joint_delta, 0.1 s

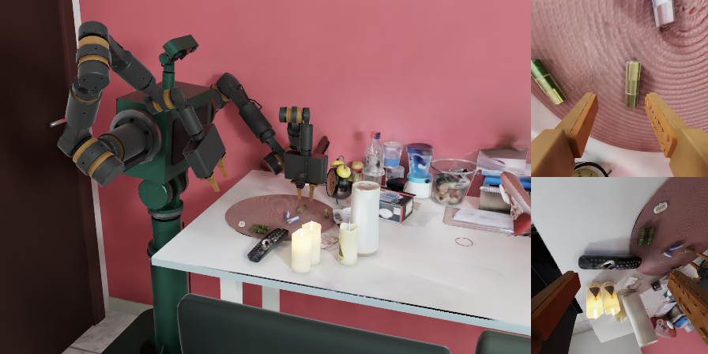R joints 58 64 135 135 93 -33 99, 275 -197 212, 29 28 -92, -4 96 29, 60. L joints -141 -101 145 -99 -39 127 20, 432 138 58, 1 -2 -100, -99 11 -1, 33. Camera 954 -1676 814, -32 88 -34, 94 34 0

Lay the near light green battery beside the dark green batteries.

R497504500498499504502499 L504506513491490504505499
